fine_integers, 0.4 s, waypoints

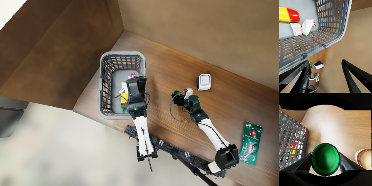R 371 153 131, 41 64 -65, 40 -76 -51, 68. L 293 404 357, 64 13 -76, 72 24 65, 82. Camera 92 328 1199, 17 7 -98, 41 -91 0
37104,15338,13137,-23634,-3268,-7156,6836,29259,40378,35729,15355,20695,7075,8194

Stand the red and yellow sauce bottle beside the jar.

37283,16296,9732,-25112,-4568,-8507,2754,27468,43851,32219,12401,24414,5248,8176
